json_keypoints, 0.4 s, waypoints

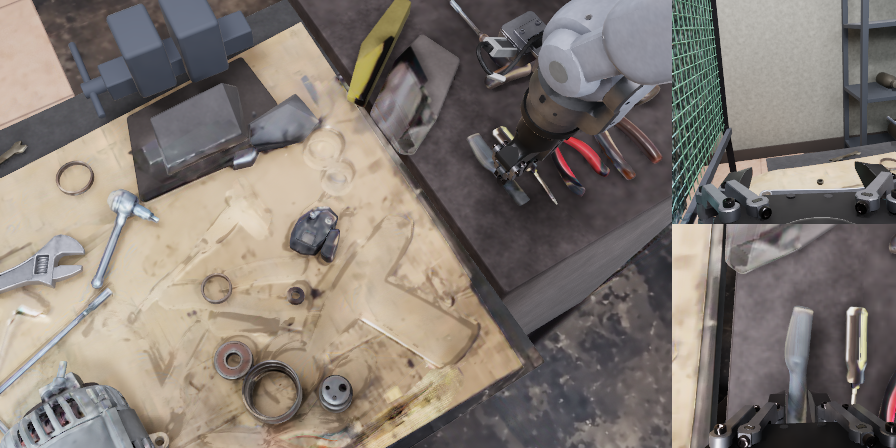R 354 -447 44, 7 -1 -100, -5 -100 1, 20. L 421 320 250, 93 -27 -24, -28 -96 -2, 90. Camera 170 -22 846, 31 -24 -92, -61 -79 0
{"right": {"points": [345.6, -446.0, 164.1, 355.3, -427.1, 44.3, 353.5, -466.9, 44.5]}, "left": {"points": [309.0, 351.6, 279.4, 405.6, 267.0, 248.6, 436.3, 372.4, 251.4]}}

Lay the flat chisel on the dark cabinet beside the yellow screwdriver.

{"right": {"points": [346.4, -447.9, 126.5, 355.6, -439.1, 6.8, 354.6, -459.1, 6.9]}}
